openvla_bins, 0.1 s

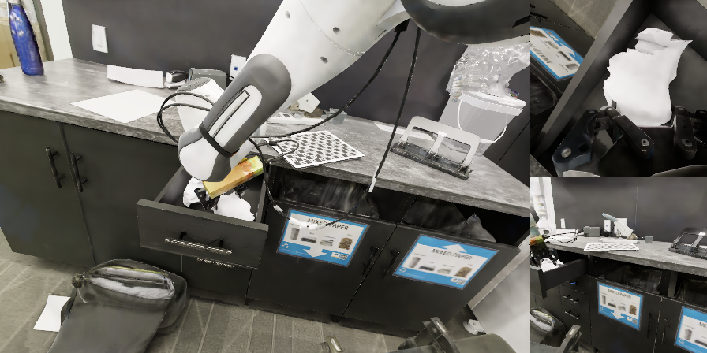R -99 81 710, 11 74 67, -83 43 -34, 66. Camera 358, 18 -83 -52

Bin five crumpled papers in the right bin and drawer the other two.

128 128 128 128 128 128 96
